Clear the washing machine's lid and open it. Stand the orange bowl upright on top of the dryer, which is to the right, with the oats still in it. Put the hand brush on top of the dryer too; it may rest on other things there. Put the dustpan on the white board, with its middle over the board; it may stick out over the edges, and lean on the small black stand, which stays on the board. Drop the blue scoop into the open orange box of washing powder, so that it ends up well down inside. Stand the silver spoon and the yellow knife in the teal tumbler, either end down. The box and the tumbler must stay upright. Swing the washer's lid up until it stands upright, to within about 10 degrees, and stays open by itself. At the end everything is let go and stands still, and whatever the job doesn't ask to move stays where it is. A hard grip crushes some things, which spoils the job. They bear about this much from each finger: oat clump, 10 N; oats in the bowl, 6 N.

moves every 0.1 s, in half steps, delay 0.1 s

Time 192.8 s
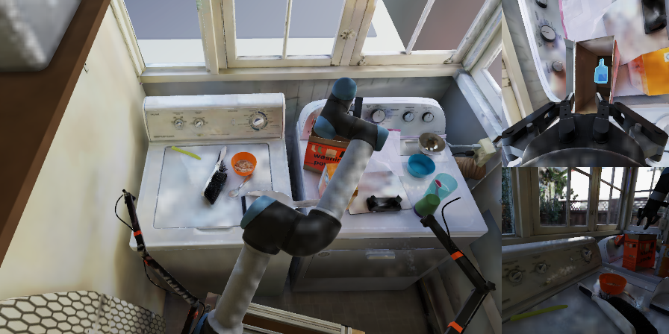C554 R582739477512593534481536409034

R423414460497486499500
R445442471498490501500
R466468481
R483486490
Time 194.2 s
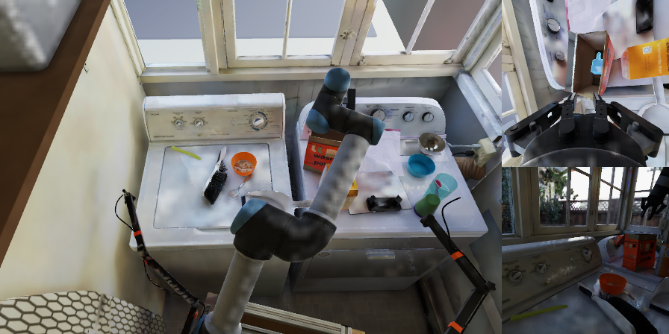C554 R572729472510594534487535407034

R414584518490454497500
R379616517486436497500
R346646514483420496500
R318668506483408496500
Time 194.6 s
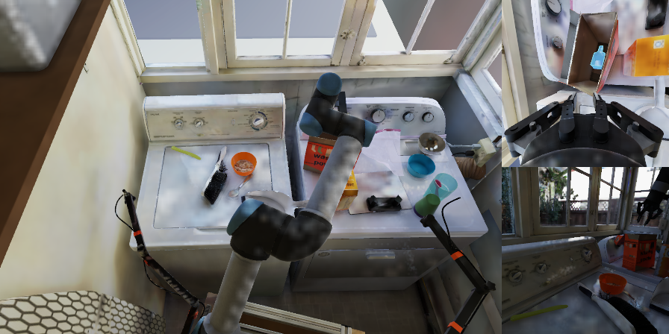C554 R561740474504595531507531405034

R299684494484398498500
R341644492488420498500
R336646479489418500500
R330648466489416500500
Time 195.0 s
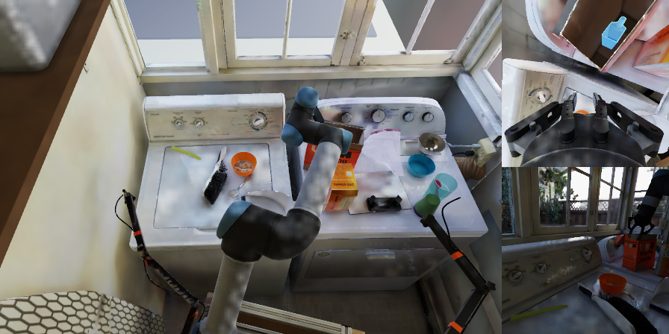C554 R539760474494597524543524413034

R321654453490410502500
R319654443491410504500
R331640437493416503500
R357618442495430504500
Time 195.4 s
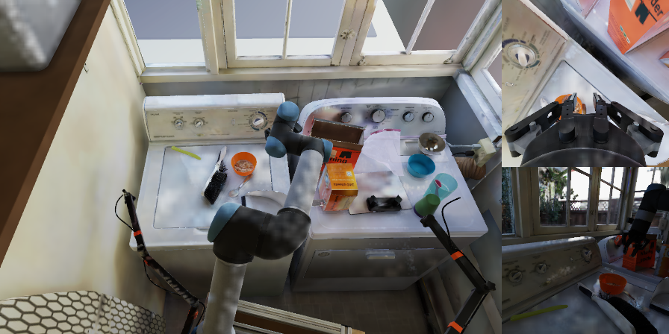C554 R521776469487598517568521430034

R394586453497448503500
R433556469499466503500
R462532481499480503500
R482516492500490500500
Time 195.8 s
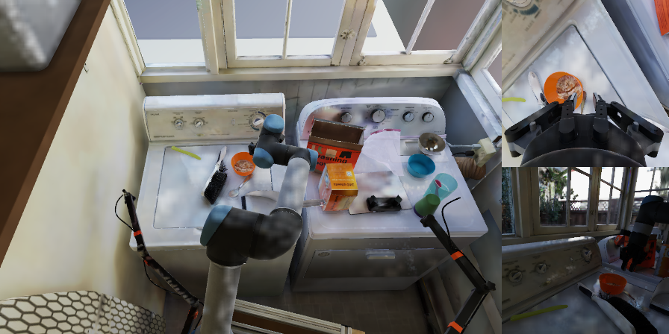C554 R506788462482598511583521449034

R492506497
R496502500
hold
hold
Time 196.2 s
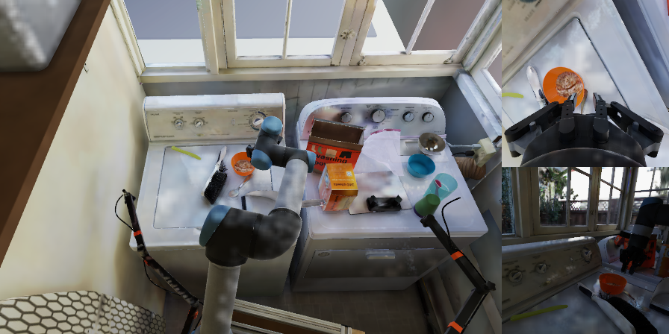C554 R504789462481598511584522450034

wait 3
R498520505
R488560513
R483582516
R484576513
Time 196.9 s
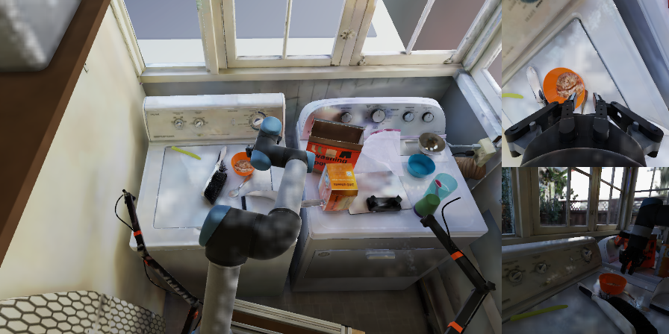C554 R504792463482598512584521451034

R489560509
R493540505
R496526502
R497518499
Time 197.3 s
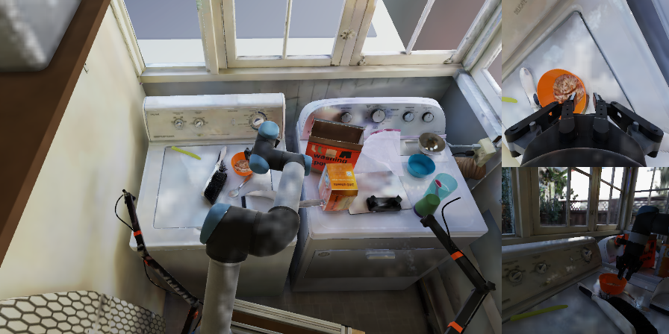C554 R502797464482598512584522451034

R499516498
R499512498
R499508498
R500504500
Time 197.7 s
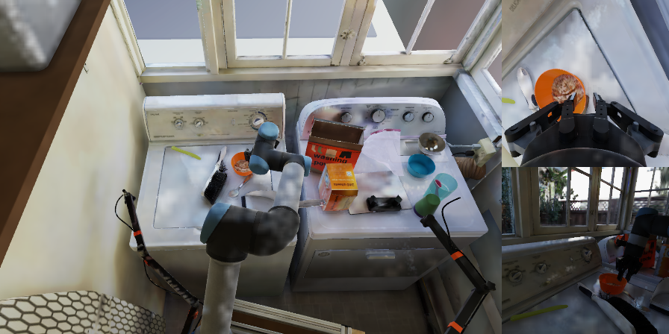C554 R502799464482598511584521450034

hold
hold
hold
hold
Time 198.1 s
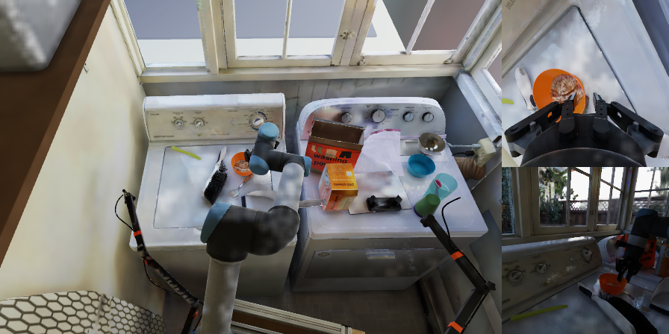C554 R502800464482598511584521450034

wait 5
R500498500500500500466
R500498500500500500466
R500498500500500500466
hold
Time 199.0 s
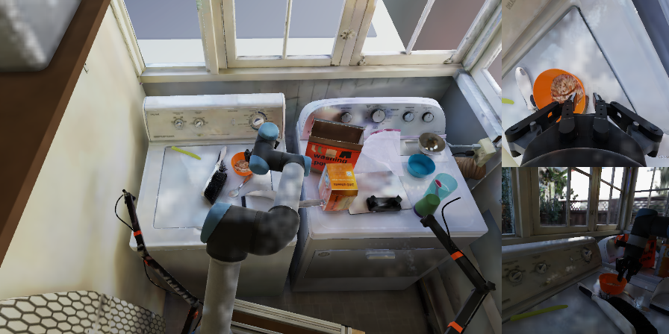C554 R502799464482598511584521450027

R500498500500500500481
R500498500500500500494
hold
hold
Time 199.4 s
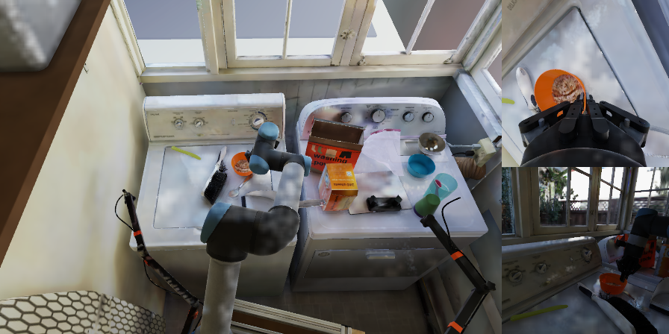C554 R502799464481598511584521450004

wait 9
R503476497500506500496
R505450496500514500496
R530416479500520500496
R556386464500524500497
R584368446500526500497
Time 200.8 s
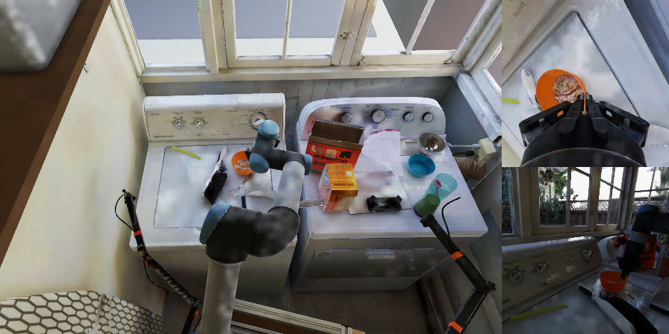C554 R504792463482598512581522446003

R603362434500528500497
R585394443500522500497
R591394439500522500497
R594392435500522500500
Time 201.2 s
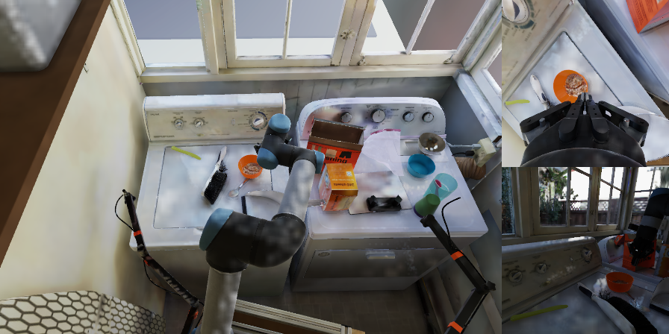C554 R513779457483598514576522439001

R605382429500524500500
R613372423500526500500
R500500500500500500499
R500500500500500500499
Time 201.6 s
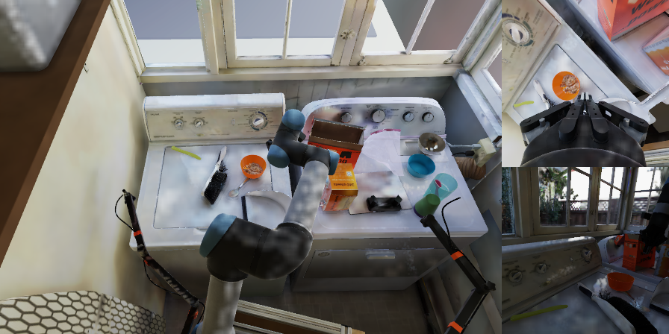C554 R526764449484598516569522431001

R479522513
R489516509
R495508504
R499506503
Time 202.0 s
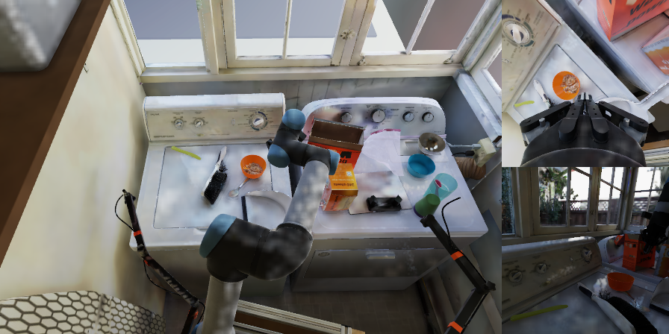C554 R523766451484598515571522433001

R501506502
R501506502
R501506502500500500533
R501504502500500500533
R500504500500500500533
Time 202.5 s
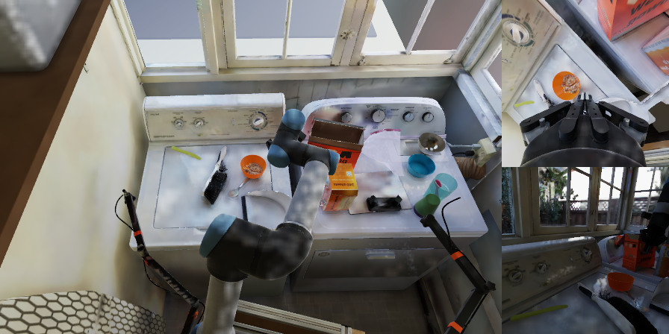C554 R523766451484598515571522433002

R500502500500500500532
R500502500500500500518
hold
hold
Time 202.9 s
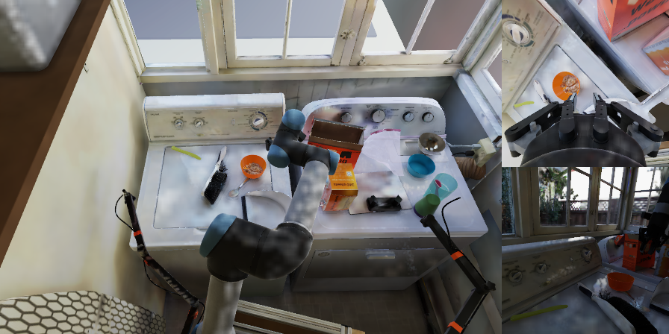C554 R523766451484598516571522433034

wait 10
R484526504500506500500
R450586516498522501500
R416644522498536501500
R406658519498540501500
R424628514500532500500
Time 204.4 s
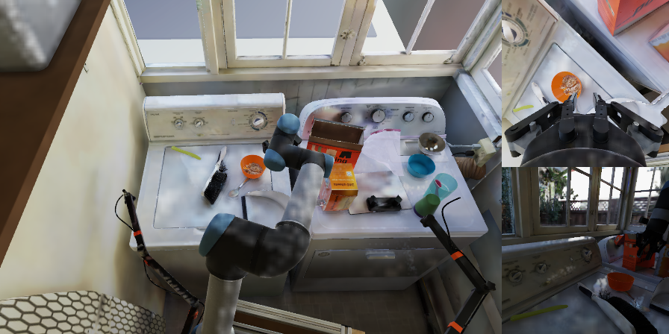C554 R517777453485598516564522426034

R448586506500522500500
R471548503499512498500
R487524501499506498500
R494512500
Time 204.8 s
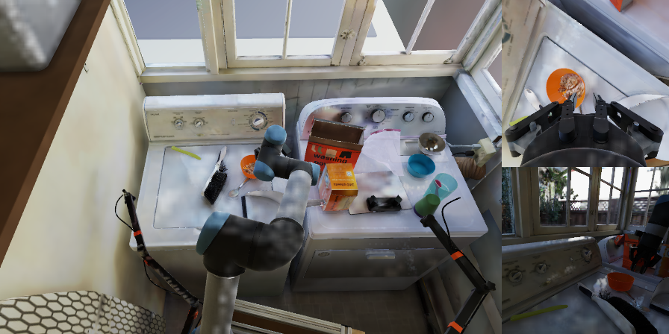C554 R511787454487598517557522421034

R498506501
hold
hold
hold
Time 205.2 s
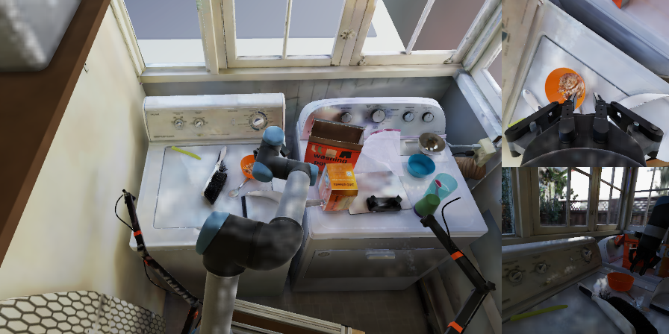C554 R510788454488598517557521421034

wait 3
R500520504
R494566511
R491588515
R490578513
R493558509
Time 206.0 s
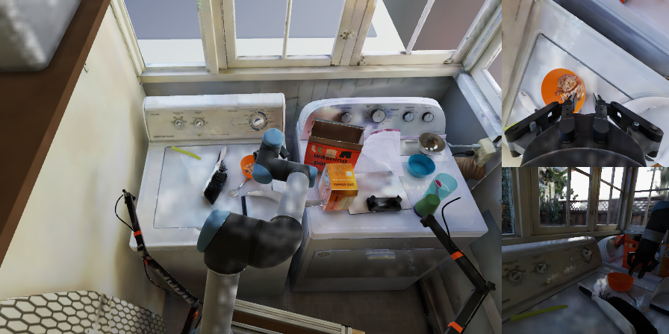C554 R510795455488598517557521421034

R495534504
R496518502
R498510501
R497504499
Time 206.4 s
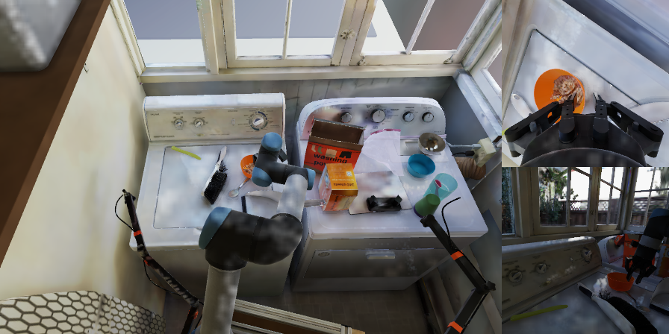C554 R509799456488598517557521421034

hold
hold
hold
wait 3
R501498502500500500466
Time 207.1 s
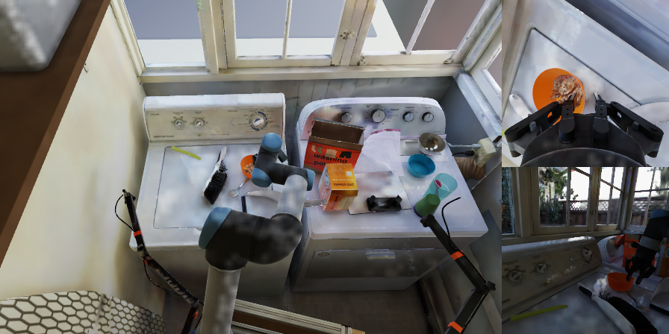C554 R509800456488598517557521421034

R501498502500500500466
R501498502500500500466
hold
R501498502500500500481
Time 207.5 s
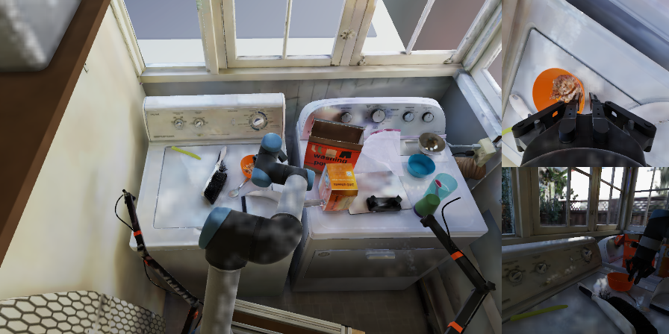C554 R509800456488598517557521421006

R501498502500500500494
hold
hold
hold
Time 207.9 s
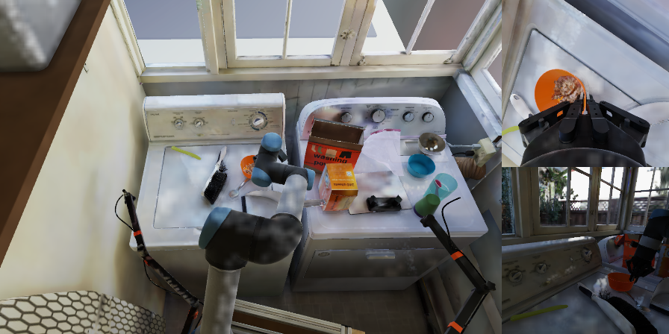C554 R509799456488598517557521421004

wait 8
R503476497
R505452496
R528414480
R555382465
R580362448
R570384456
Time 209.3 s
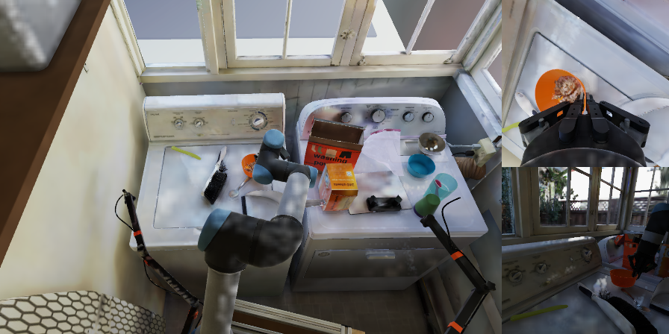C554 R512792454487598516557520421003

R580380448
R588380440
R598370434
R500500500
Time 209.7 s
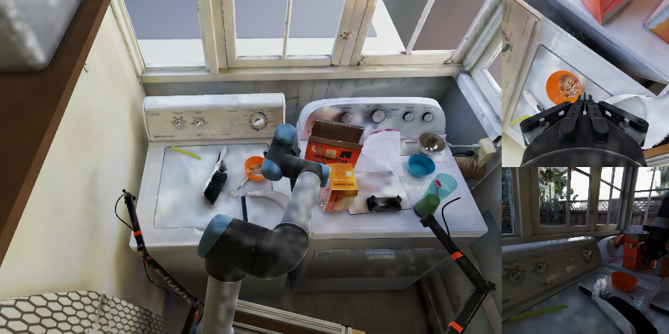C554 R521779447487598516557520421001

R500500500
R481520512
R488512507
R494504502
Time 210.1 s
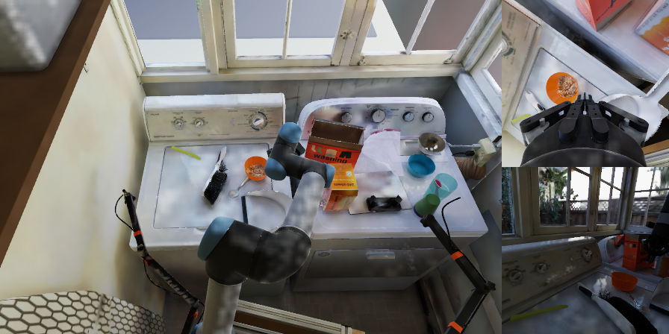C554 R523777446488598517557521421001

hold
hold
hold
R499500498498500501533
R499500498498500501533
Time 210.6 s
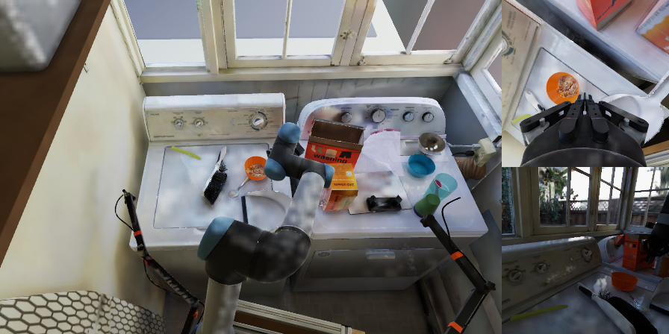C554 R523777447488598517557521421001

R499500498498500501533
R500500500500500500532
R501498502500500500518
hold
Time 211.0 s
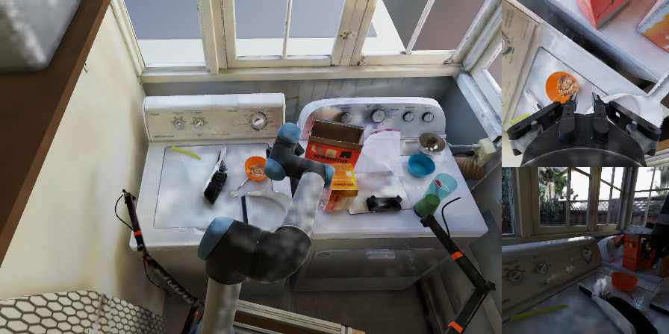C554 R522777446487598516557521420034

hold
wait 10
R485528511502500506500
R459578528506500515500
R445602535508500520500
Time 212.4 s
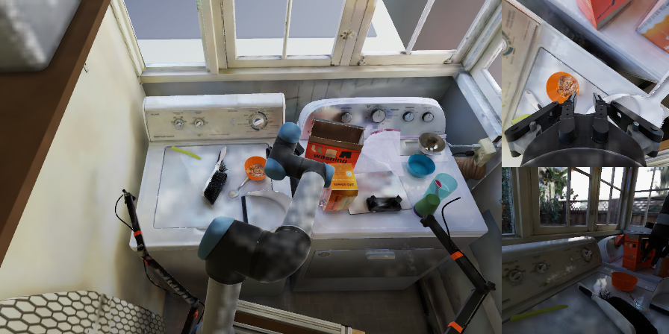C554 R522778447487598517557521421034

R449592529507500517500
R463566520505500513500
R478540509503500507500
R489522505
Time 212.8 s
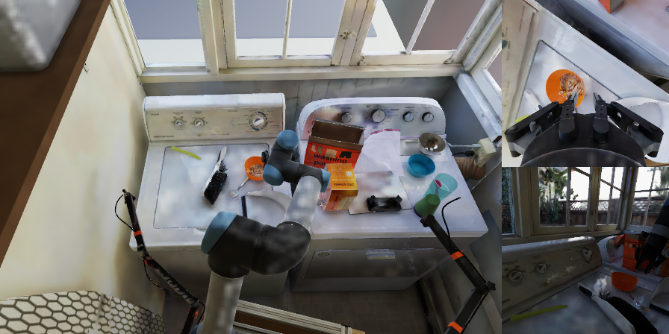C554 R516788451480596520555528421034

R494512500
R496508500
R497504499
hold
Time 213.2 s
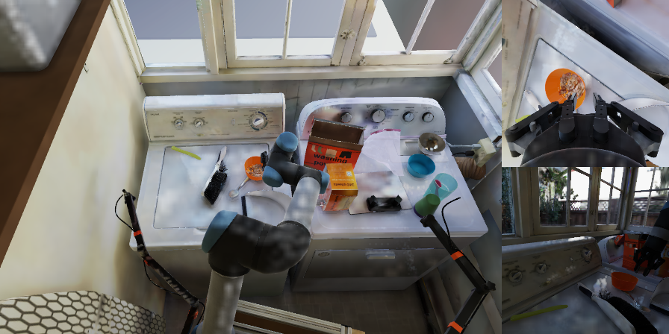C554 R516790451479596520555529421034

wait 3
R496522506498500501500
R486564514494500502500
R482586520493500503500
R484574519494500502500
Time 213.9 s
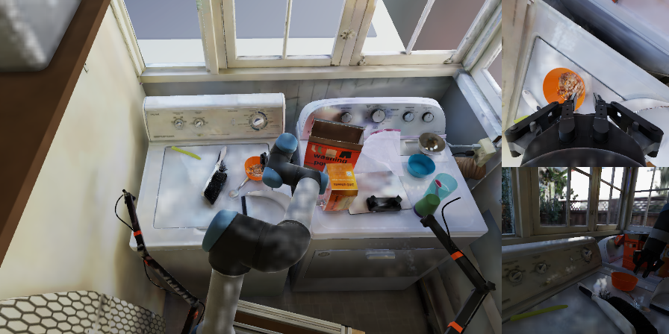C554 R514794452478596519555528421034

R489552515
R494528511
R499512507
R500502504
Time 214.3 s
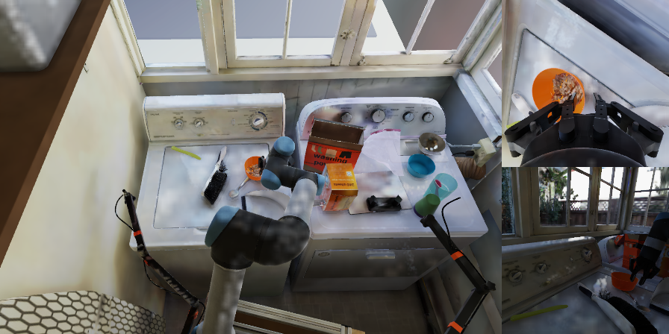C554 R513801453477596517554527420034

R502498504
R502496504
R501496502
hold
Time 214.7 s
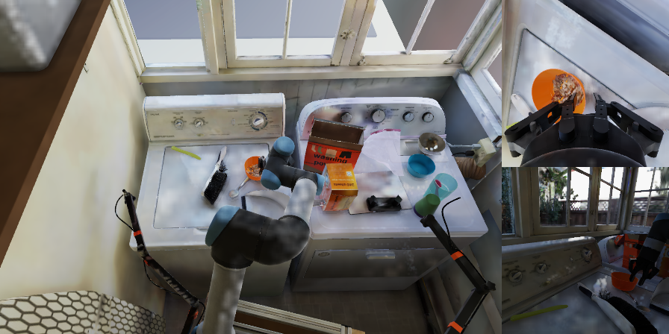C554 R513801454477596517554527421034

hold
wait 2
R499498498500500500466
R499498498500500500466
R500498500500500500466
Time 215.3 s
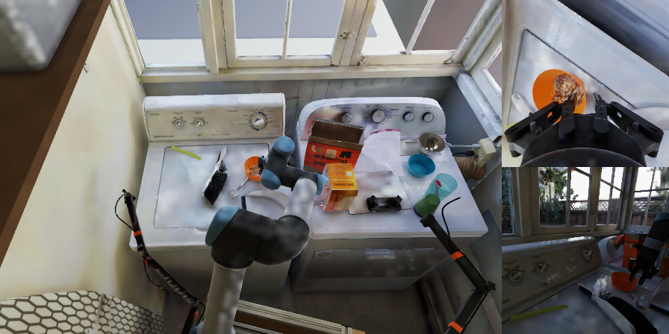C554 R513801454477596517554527421034

hold
R500498500500500500481
R499498498500500500495
R501500497
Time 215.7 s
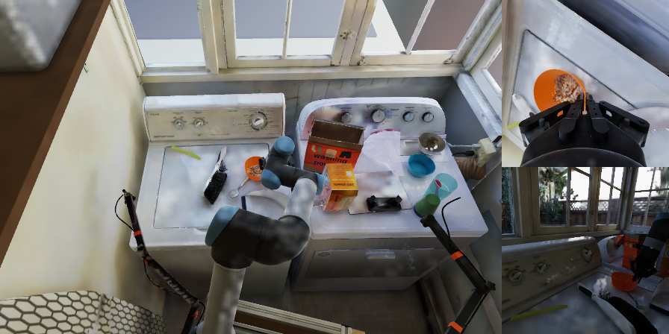C554 R513801454478596517554527421003

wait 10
R500496500
R500490500
R501478502
R501468502
R502452504
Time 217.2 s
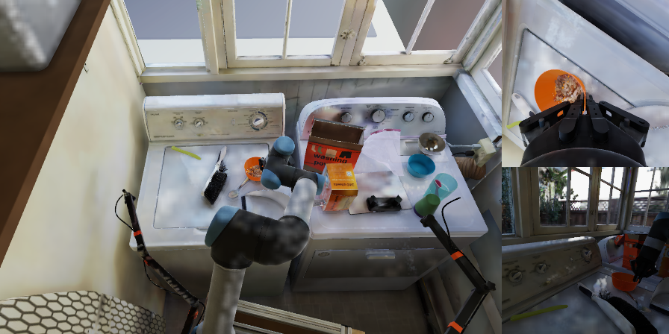C554 R513800453477596517554527420003

R502440504
R505424502
R511414500
R524402490
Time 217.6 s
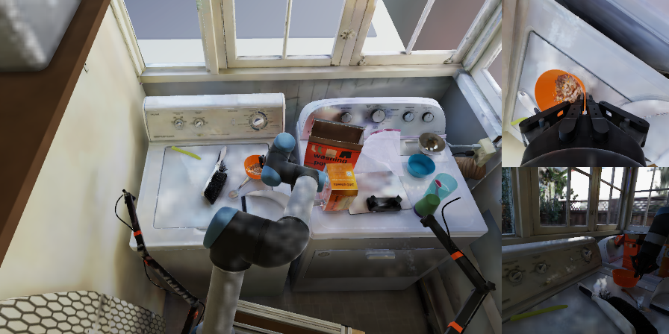C554 R513793453477596516554526420003

R538394482
R554388469
R569384458
R583378449
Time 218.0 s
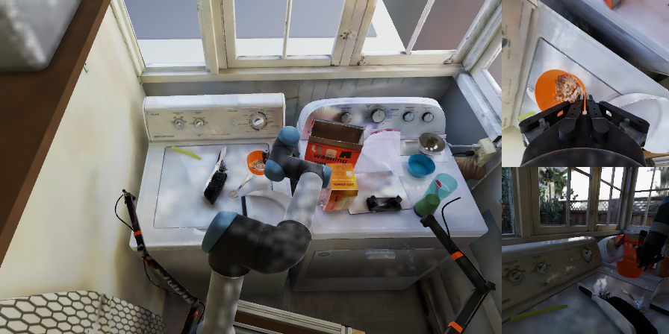C554 R518782449477596516554526420003

R590374441
R598370438
R601368435
R603366434
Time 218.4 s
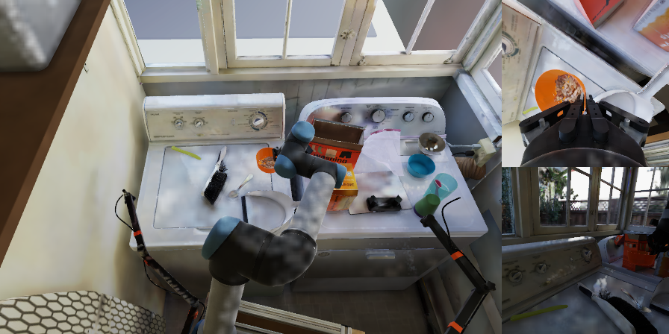C554 R527770443477596516554526420003

R602366432
R576394449
R554424467
R530454483
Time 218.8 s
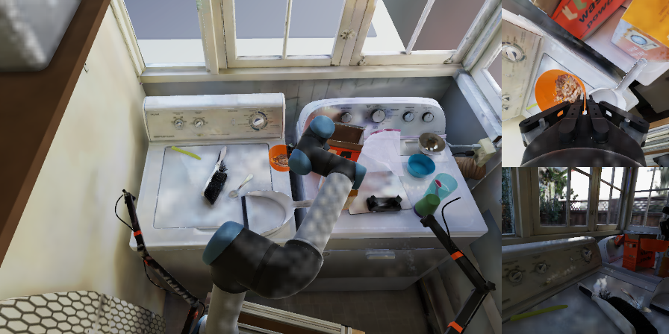C554 R540754434477596516554526420003

R515472494
R506482500
R503486503
R502490504
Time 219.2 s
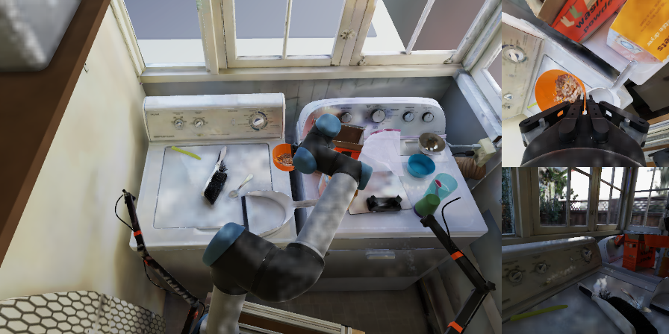C554 R542752433477596516554526420003

R502494504
hold
hold
hold
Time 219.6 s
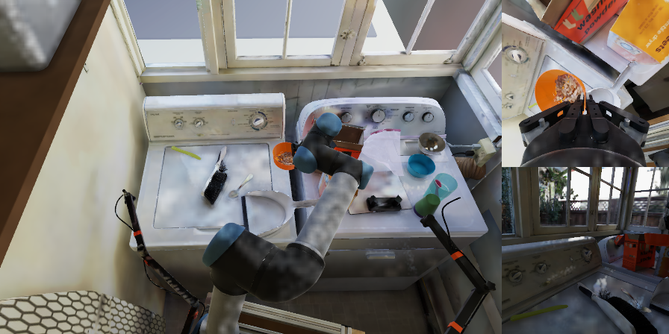C554 R542751433477596517554527421003

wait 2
R525502492498506501497
R597502467497522499497
R694500425498544496497
R792500369498568494497
R755500380498560494497
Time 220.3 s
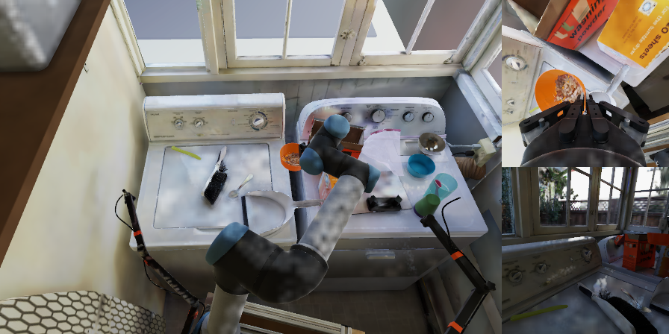C554 R552750430479596519548527416003

R691502402498546496497
R723500363496556495497
R764500311496570495497
R725500332496560495497
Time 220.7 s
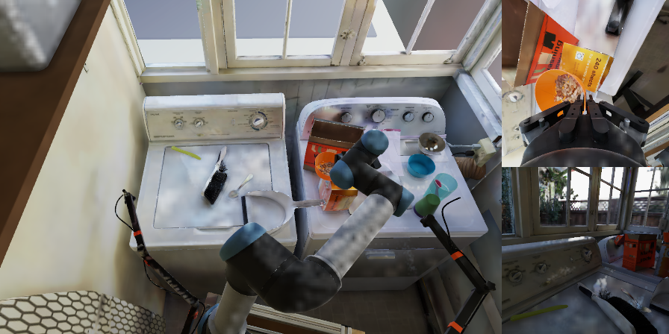C554 R582750416487597522527525407003

R668502368497546497497
R671502343497550497497
R671502328497552497497
R639502354497544497497
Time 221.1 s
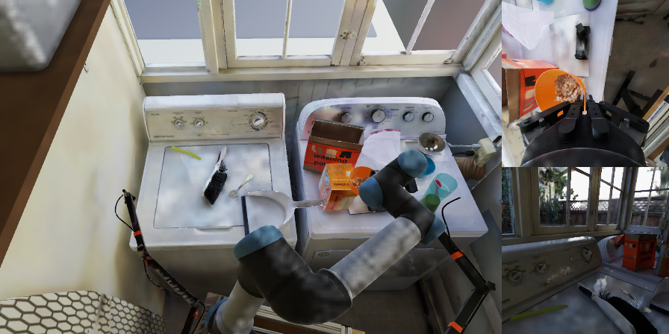C554 R609750395495597524503524403003

R615502370497538497497
R573504414497524499497
R543504446499514498497
R522504469500508500497
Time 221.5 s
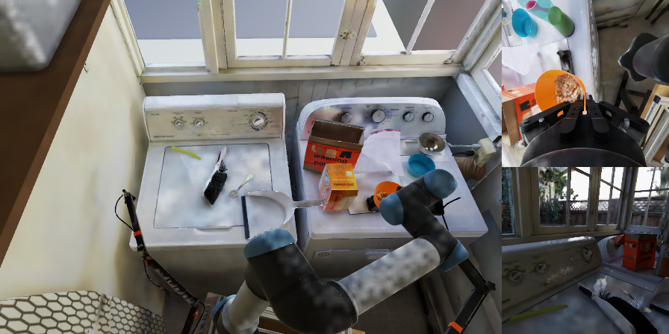C554 R623749381499597523489523403003

R508504484
R503504490
R500504494
R498504496
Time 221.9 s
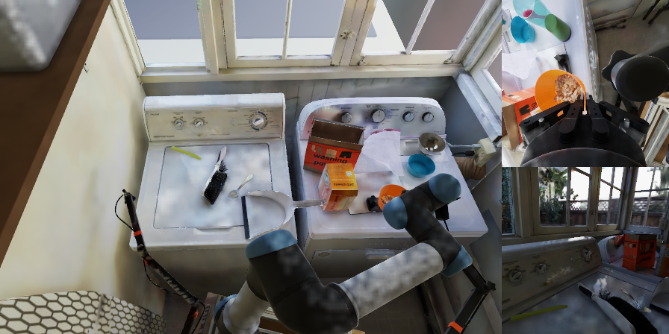C554 R624750379500597523487523404003

hold
hold
hold
hold
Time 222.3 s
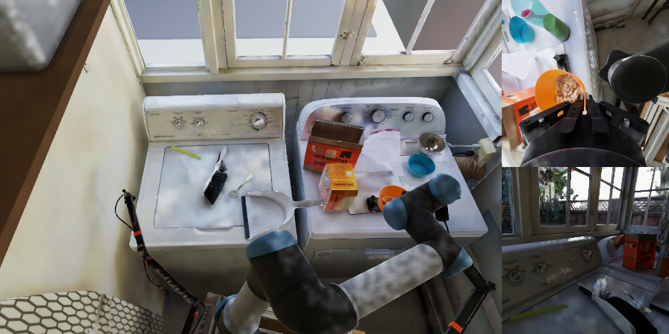C554 R624750379500597523487523404003

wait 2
R518518506500502500497
R561572518499510498497
R617646532497520499497
R665726543497530497497
R644700534497526497497
R652736533498530496497
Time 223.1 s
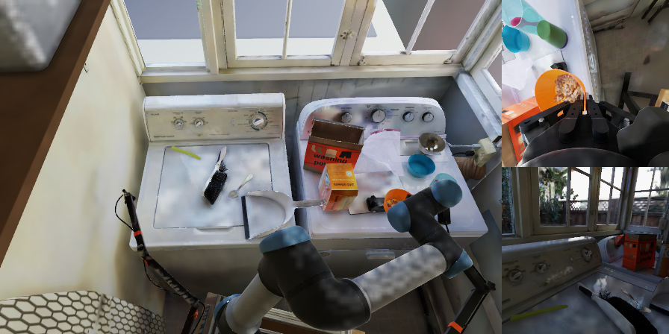C554 R638768383502597522479522405003

R608678520499522498497
R605690518499524498497
R584666511499520498497
R561624507499516498497
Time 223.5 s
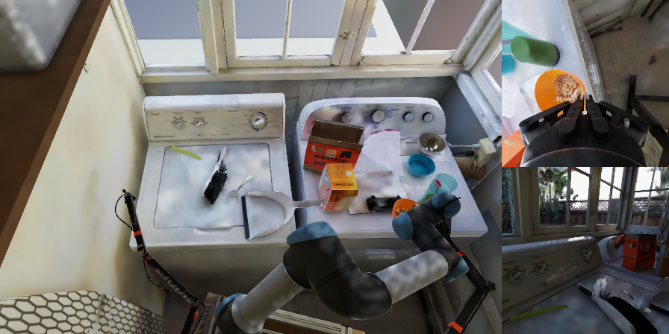C554 R651790385505597522470522407003

R540584503499510498497
R522548502
R513526501
R508516499
